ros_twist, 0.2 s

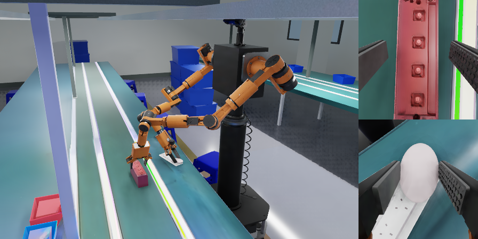R 357 -47 29, -42 36 -83, 65 76 0, 46. L 612 37 77, 3 -48 -88, -100 -7 0, 70. Camera 850 1348 827, -32 -88 -34, -94 34 0

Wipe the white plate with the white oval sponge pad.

right_twist: {linear: {x: 0.005, y: -0.013, z: 0.004}, angular: {x: 0.00, y: 0.02, z: -0.39}}
right_gripper: {position: 0.040}
left_twist: {linear: {x: -0.009, y: -0.001, z: 0.057}, angular: {x: 0.00, y: 0.00, z: 0.00}}
left_gripper: {position: 0.072}
